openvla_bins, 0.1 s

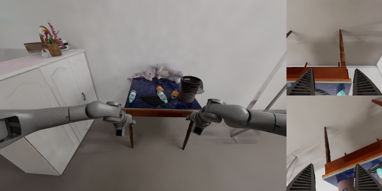R 356 187 731, 21 37 91, -85 -39 35, 94. L -113 200 765, 6 37 93, -100 -2 7, 94. Base. Camera 696, 0 -84 -54

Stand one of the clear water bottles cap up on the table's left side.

128 128 128 128 128 128 203 128 128 128 128 128 128 200 132 128 128
